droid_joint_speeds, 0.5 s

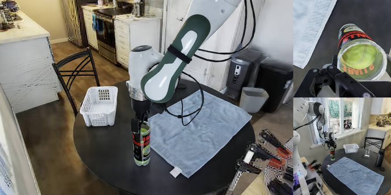R joints 22 47 6 -107 -7 154 2, 541 297 201, -1 1 -100, -53 85 2, 76. Camera 63 635 744, 67 -51 -55, -60 -80 1

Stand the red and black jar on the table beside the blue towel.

[-0.02, 0.00, 0.01, 0.00, -0.02, 0.00, 0.02, 0.59]
